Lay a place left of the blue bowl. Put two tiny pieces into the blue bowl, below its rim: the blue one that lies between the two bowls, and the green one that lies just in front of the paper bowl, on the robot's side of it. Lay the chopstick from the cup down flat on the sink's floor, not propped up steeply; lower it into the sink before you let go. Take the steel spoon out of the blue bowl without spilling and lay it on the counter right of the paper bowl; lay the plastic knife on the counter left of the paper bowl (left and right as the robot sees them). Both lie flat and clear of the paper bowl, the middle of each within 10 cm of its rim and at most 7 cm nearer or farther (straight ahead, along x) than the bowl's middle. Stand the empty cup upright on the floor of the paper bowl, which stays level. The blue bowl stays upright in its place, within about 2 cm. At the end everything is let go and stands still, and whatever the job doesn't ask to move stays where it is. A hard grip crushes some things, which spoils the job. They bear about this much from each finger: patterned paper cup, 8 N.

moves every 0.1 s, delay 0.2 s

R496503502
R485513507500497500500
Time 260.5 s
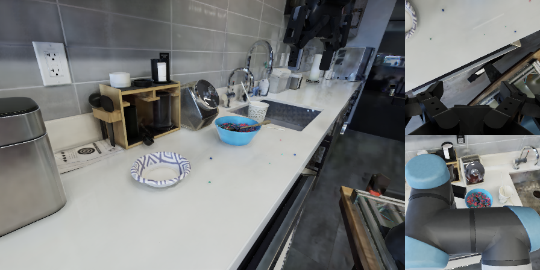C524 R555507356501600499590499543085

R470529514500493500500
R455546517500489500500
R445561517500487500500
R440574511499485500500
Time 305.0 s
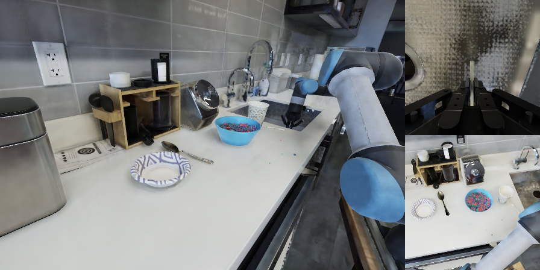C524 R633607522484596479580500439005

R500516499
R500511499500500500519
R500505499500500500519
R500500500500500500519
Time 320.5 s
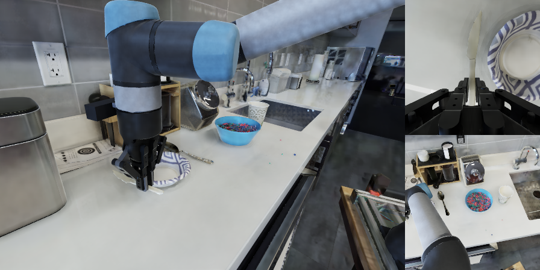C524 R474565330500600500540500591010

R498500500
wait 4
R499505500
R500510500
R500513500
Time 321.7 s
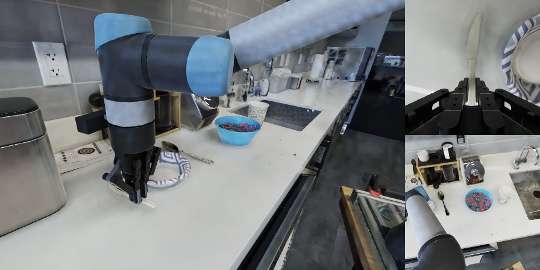C524 R472570328500600500540500591010

R502512500
R502510500
R502509500
R502506500500500499514
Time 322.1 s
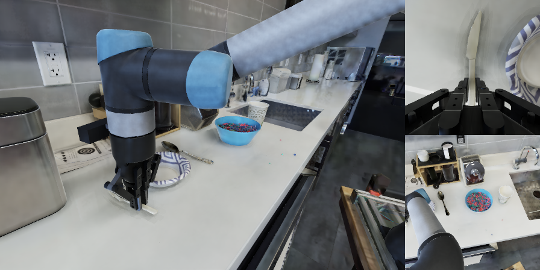C524 R472574328500600500540500591010

R502504500500500499514
R502502500500500500514
R501502500500500500507
R501501500
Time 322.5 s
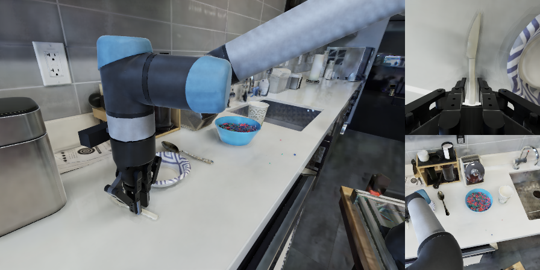C524 R472575328500600500541500591021

R501500500
hold
hold
hold
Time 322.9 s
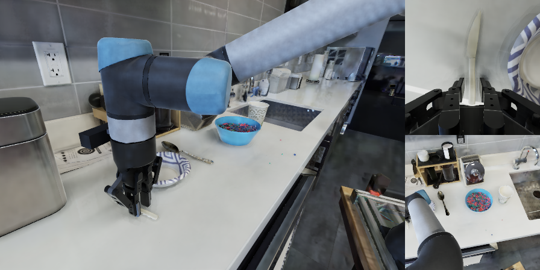C524 R472576328500600500540500591024

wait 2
R500487500
R500475500
R509460505501501502540
R519454511502501504540
R533454518504502506540
R540459522505503507540
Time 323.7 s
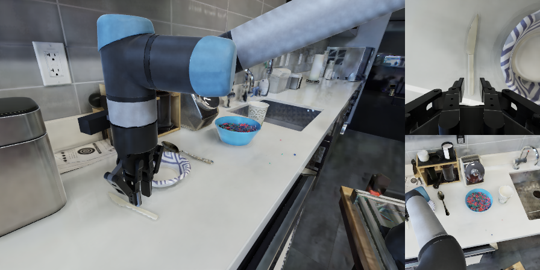C524 R474567329499600501541500591030

R545464525506504507537
R546464525506504507526
R546465525506503507515
R546464525505503508500
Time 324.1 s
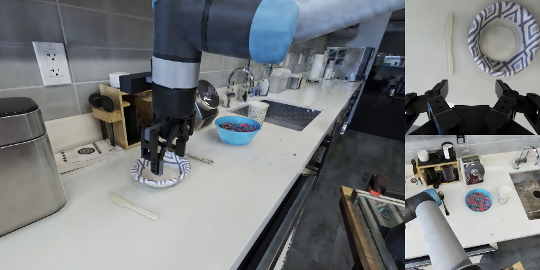C524 R488552337491599507544498590076

R546465525505503508500
R546465524505503508500
R545465524506503508500
R545465524506503507500
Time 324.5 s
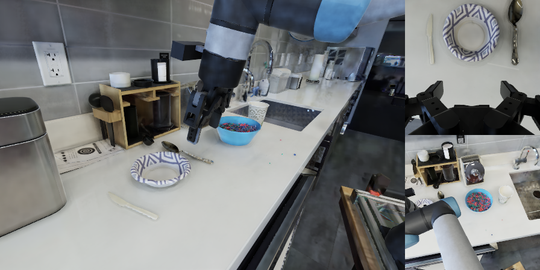C524 R505539346482597514548497588085

R546465525506504507500
R546465524505504507500
R544467523505503508500
R543468522505503507500
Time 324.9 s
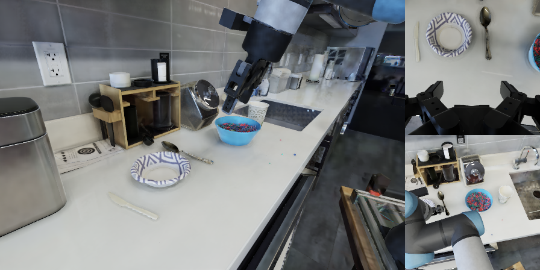C524 R521526355473594522552495585085

R535475518504502506500
R527481514503502504500
R513492507
R506497503
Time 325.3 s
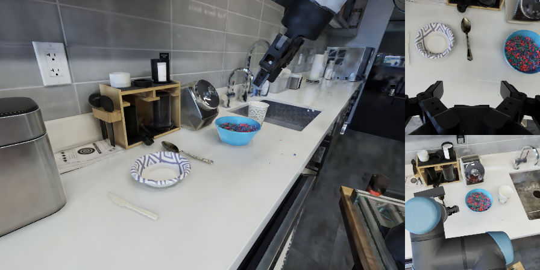C524 R535515363466590528556495583085

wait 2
R499503504
R496509517499501502500
R492517536499502505500
R491525556499503508500
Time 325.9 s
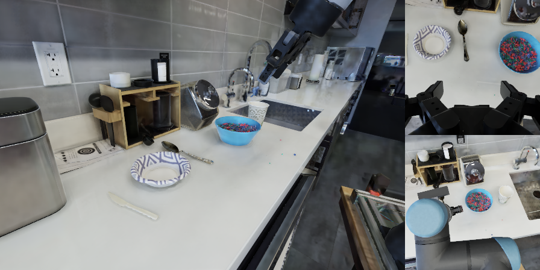C524 R537514365465589529556495583085

R495531572500504509500
R504536585501505511500
R516539592503505512500
R529540594505506513500
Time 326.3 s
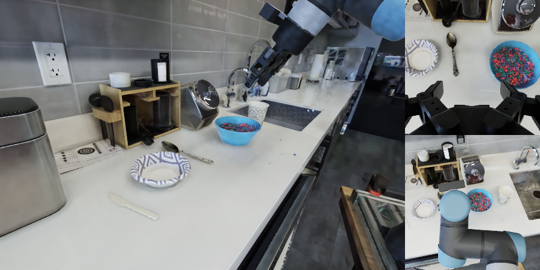C524 R534523386457585530560502580085

R541539591508506512500
R552536584510506511500
R559533574511505510500
R562528561511505509500
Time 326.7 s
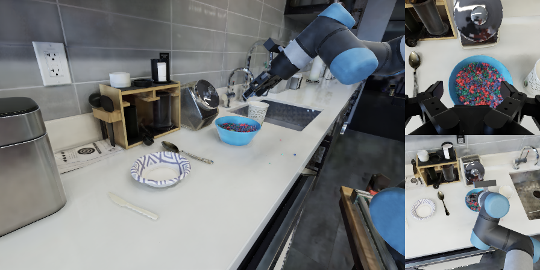C524 R544536420447575540565506576085

R560524547511505507500
R553518533510504505500
R542514522508503503500
R526509513504502502500
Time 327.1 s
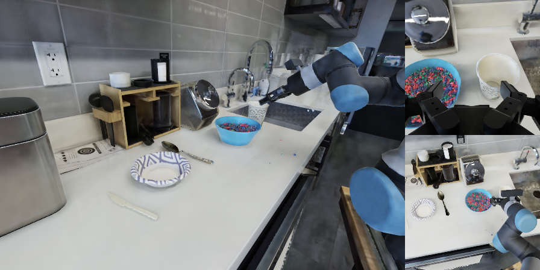C524 R565545442442562553569502573085

R511505506
R502503501
hold
hold
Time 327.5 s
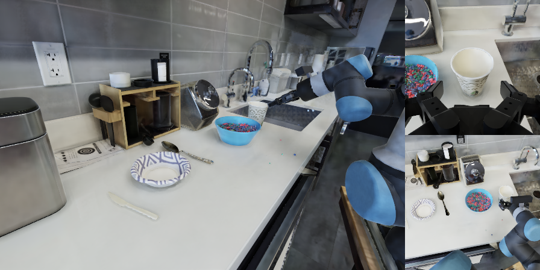C524 R574548447442557558571500571085

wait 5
R498504503
R496508506
R493512508
R493511508
R492510509
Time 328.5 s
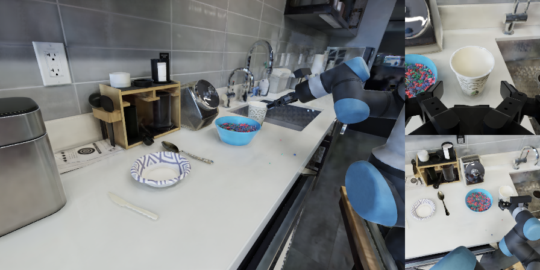C524 R573550448442558557571501571085

R493509510
R492508510
R491508510
R490507511
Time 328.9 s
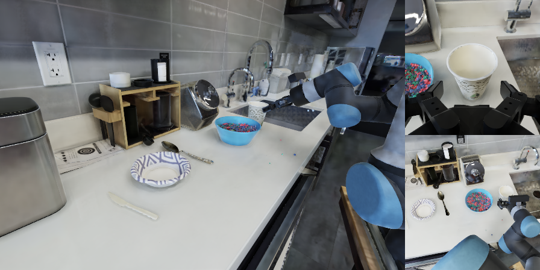C524 R570555450442558557571501571085

R491508511
R491507511
R491508510
R491507511
